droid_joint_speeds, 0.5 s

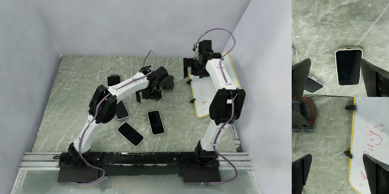R joints 1 108 98 -51 -1 0, 438 -294 175, 48 2 -88, 3 -100 -1, 87. L joints -50 130 118 -68 -13 -56, 314 -37 97, 28 2 -96, 15 -99 2, 87. Camera -199 26 965, 52 -5 -85, -1 -100 5

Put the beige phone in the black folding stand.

[0.00, 0.00, 0.00, 0.00, 0.00, 0.00, 0.00, -0.14, 0.23, 0.26, -0.14, 0.11, -0.20, 0.00]
